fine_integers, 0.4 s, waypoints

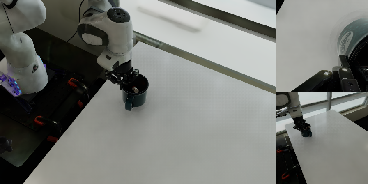R 363 125 117, 0 -1 -100, 83 56 0, 7. Camera 831 -568 1214, -29 51 -81, 87 50 0
36315,12521,11745,14658,27737,-124,731

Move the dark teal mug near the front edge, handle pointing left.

36999,10964,11832,8530,30197,17,10
